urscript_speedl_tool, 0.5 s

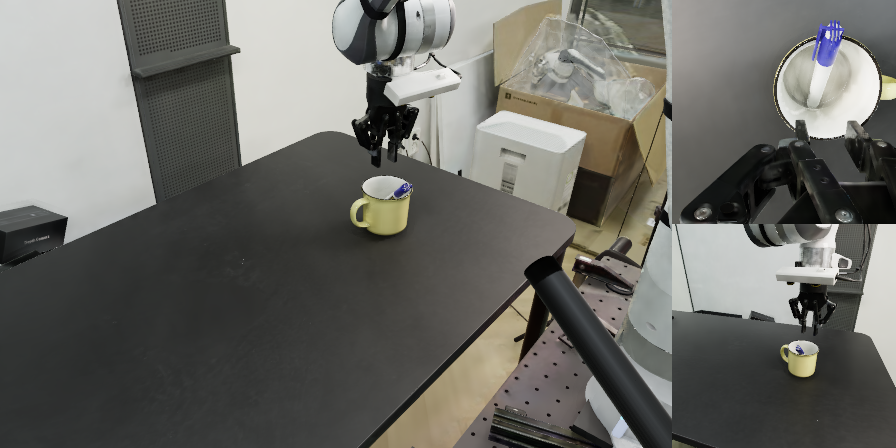R 91 487 979, 1 100 0, -82 1 -57, 34. Camera 624, 0 54 84, 100 0 0

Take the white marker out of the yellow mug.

speedl(in_tool([0.032, 0.002, 0.091, 0.00, 0.00, 0.02]), a=5)
rq_move(156)
